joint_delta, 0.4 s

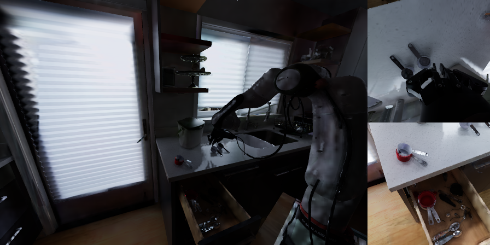R joints -10 13 -2 -127 18 159 6, 622 -122 88, 34 3 -94, 51 83 22, 20. Camera 36 606 525, 77 -58 -27, -60 -80 1

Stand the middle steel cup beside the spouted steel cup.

R520454532480495460411501
